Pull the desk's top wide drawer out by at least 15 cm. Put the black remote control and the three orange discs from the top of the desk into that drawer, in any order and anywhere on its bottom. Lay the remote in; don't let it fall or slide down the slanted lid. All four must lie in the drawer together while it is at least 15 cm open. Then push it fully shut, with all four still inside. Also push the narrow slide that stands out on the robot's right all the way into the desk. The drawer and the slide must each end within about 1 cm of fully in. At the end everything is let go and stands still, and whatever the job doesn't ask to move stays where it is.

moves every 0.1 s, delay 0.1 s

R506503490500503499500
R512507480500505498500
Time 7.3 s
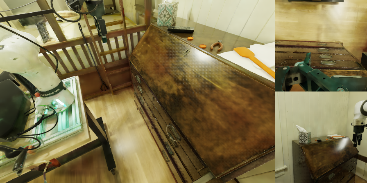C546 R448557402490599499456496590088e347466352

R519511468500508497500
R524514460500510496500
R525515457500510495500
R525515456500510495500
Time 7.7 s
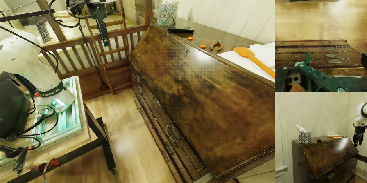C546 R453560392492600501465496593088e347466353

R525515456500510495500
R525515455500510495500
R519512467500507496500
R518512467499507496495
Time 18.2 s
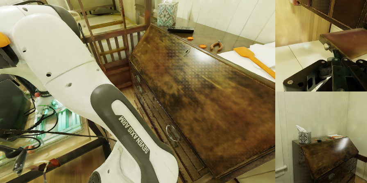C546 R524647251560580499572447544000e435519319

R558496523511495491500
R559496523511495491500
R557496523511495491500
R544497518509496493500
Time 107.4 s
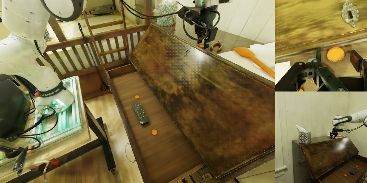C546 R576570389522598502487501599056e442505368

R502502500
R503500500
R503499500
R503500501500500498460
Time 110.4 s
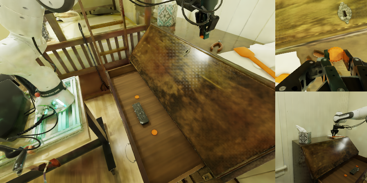C546 R574557389523597502487501599031e439499368

R501502501
R501502501
R501502500
R501502500
R501502500
R501502500
R501502500
R501502500
R501502500
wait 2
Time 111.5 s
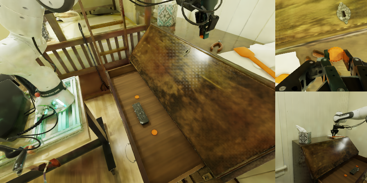C546 R574558389523597502487501599031e439499368

hold
R489500501
R477502502
R464507504
R452511505500498499490
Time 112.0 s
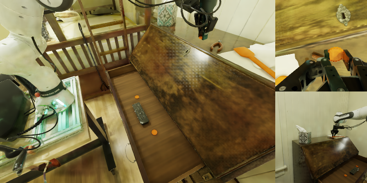C546 R573559389523597502486501599031e437497368

R444513506
R440517506500497499490
R439521506500497499490
R440524507499497499490
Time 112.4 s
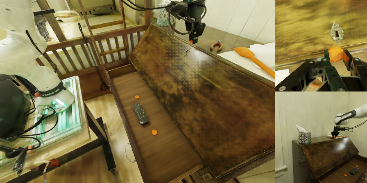C546 R562564392523597503484500599031e429487367

R452517504
R454518505499497499490
R455519506500497498490
R453522508500497498490
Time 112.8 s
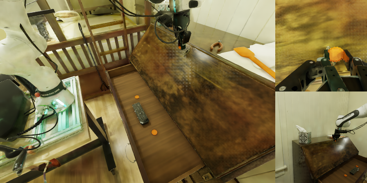C546 R551572394522598503482501598031e422480367

R462516506500497498490
R461517506500497498490
R460517507500497498490
R456521509500496498490
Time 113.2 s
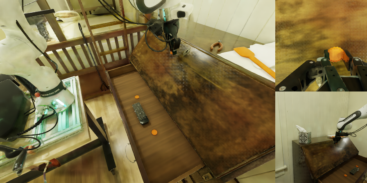C546 R541579396521598504479501598031e417476367

R464515507500497498490
R463516508500497497490
R462517508501497497490
R457520510501496497490
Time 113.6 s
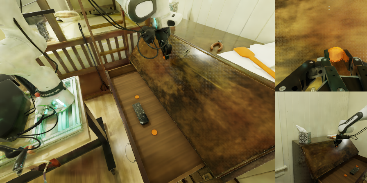C546 R531587398521598505476501597031e413474367

R464515508500497498490
R463515508500496498490
R463516509500496497490
R459519510500496497490
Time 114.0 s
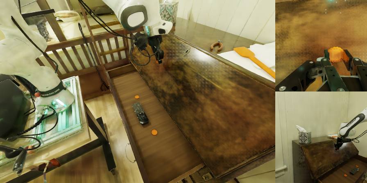C546 R523594400520598506473500596031e411473368

R466514509500497497490
R464515509500497497490
R464515509500497497490
R460519510500496497490
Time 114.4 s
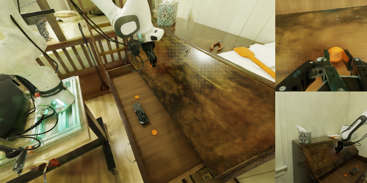C546 R513602402521598507470500595031e409472369

R467513509500497497490
R466514509500497497490
R465515510499496497490
R461518511499496497490
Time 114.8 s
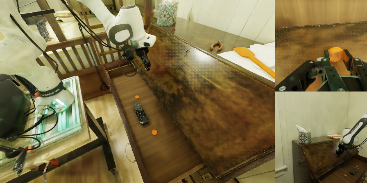C546 R504609405520598508467499594031e409471369

R468513509499497497490
R468516508500498497490
R469519507500498497490
R466525508500498497490
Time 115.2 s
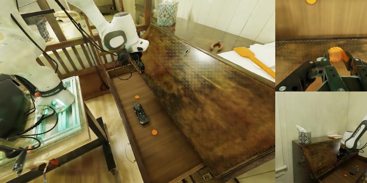C546 R496615407520598508464500593031e409472371

R473520508
R476526509
R479531509501499498490
R478538509
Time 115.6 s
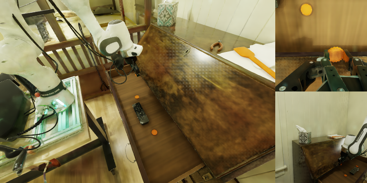C546 R488622408521598507462501592031e410473373

R482531509
R485535509501499498490
R489537508
R490543507
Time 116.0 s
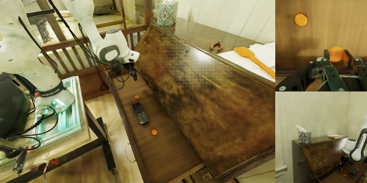C546 R483632409521598507460501592031e416478378

R492534507
R496535507
R501533507
R503532507
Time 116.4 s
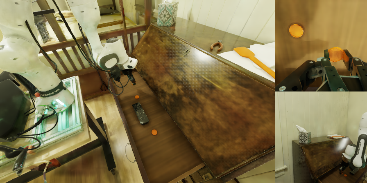C546 R479643409521598507459502591031e423485384

R503530507
R503526507
R503517507
R504513507
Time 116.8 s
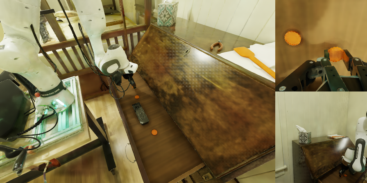C546 R479652409521598507459502591031e428491388

R503510507
R503509507
R502510507
R502510507
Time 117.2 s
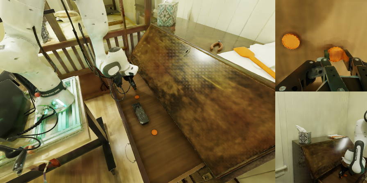C546 R479655409521598507459502591031e430495389

R502510507
R502509507
R502506507502501499526
R502503507502501499526
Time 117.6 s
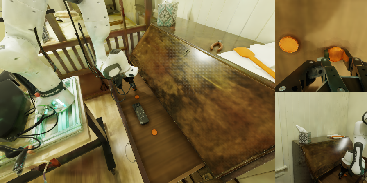C546 R479658409521598507459502591031e432497390

R501500507502501498526
R501499506502501498518
R500499506502501498509
R499499505
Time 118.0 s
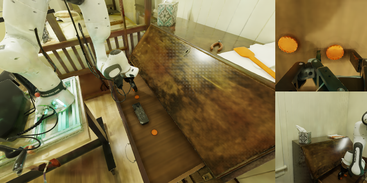C546 R480658409522597508459501591057e432498390

R498500504
R499500502
hold
hold
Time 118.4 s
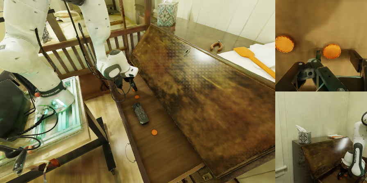C546 R480659411522597509460501592057e432499391

hold
hold
hold
hold
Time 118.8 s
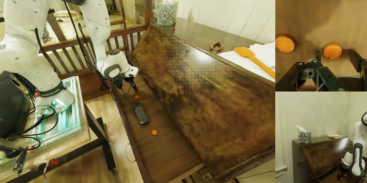C546 R480659410523597509460501592057e432498391

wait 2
R499487500
R498474499
R497452499
R495432497
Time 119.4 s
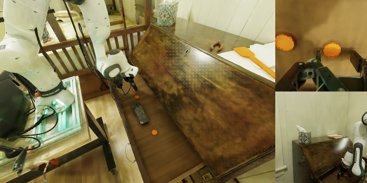C546 R480657411523597509460501592057e431496390

R490420486
R485414475498501504500
R483434476498501504500
R481451466498500504500
